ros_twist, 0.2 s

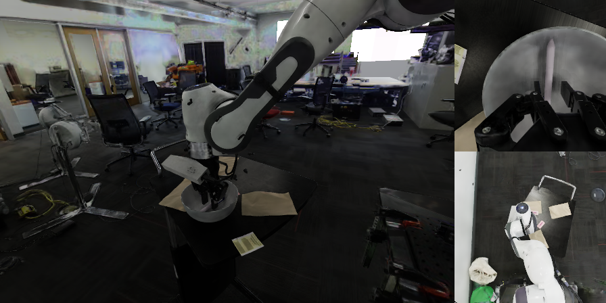R 678 84 35, 0 0 -100, 97 -23 0, 37. Camera 378 542 455, 41 -81 -42, -90 -43 -4

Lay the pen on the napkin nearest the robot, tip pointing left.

twist: {linear: {x: -0.001, y: 0.001, z: -0.002}, angular: {x: 0.00, y: 0.00, z: 0.00}}
gripper: {position: 0.036}
